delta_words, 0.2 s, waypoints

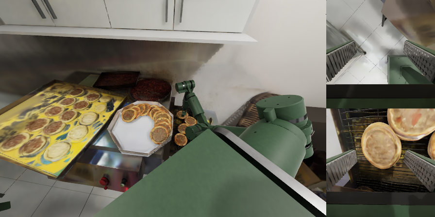R 182 737 689, -2 98 19, -14 18 -97, 85. L -580 524 6, -16 95 26, 81 -2 58, 85. Base. Head -36 45. Camera 792, 0 71 71, 100 0 0

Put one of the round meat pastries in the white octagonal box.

R down 21 near 1 tipright 2 L right 0 B500500500 E501500
